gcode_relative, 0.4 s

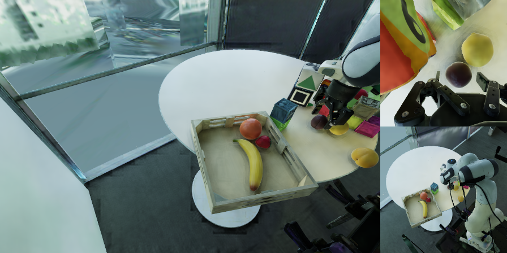R 468 -210 34, 0 1 -100, -87 49 1, 76. Camera 315 453 503, 59 -37 -72, -53 -85 0

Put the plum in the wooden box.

G91 G1 X-4.0 Y1.7 Z-5.8 A0.0 B0.0 C0.0 S76.3
